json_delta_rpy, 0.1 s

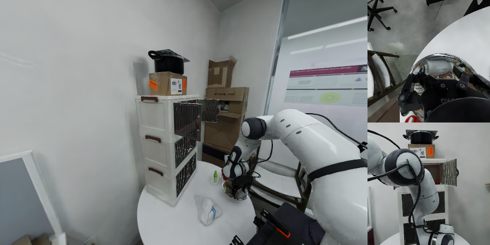R 417 -288 49, -36 -8 -93, 13 98 -13, 87. Camera 71 404 831, 84 -48 -26, -50 -87 -2

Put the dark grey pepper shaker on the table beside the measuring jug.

{"arm": {"grip": 0.95}}
